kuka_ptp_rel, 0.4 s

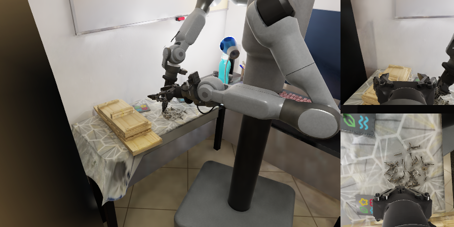R joints 29 78 -106 84 -64 30 -16, 461 33 21, 14 19 -97, -81 59 0, 1. L joints 98 -74 -33 -129 -12 18 2, 410 200 211, 94 -18 -29, -17 -98 3, 89. Camera -87 1044 682, 39 -77 -51, -89 -45 0

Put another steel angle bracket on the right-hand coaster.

R: PTP_REL {A1 3.29, A2 -0.96, A3 1.04, A4 2.69, A5 1.90, A6 1.84, A7 -0.75}
R: GRIP(0.0)
